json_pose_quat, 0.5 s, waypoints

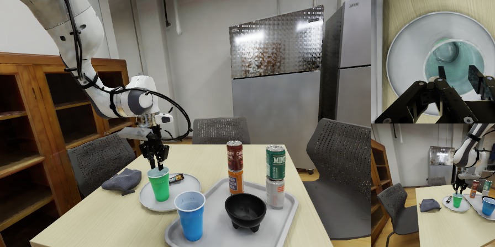R 571 -6 148, -1 0 -100, 26 97 0, 36. Camera -18 -347 464, 92 31 -23, 29 -95 -12
{"arm": {"position": [0.571, -0.006, 0.148], "rotation": [0.005, -0.130, -0.992, 0.001], "gripper": 0.036}}

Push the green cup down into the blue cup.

{"arm": {"position": [0.575, -0.005, 0.127], "rotation": [0.002, -0.127, -0.992, 0.001]}}
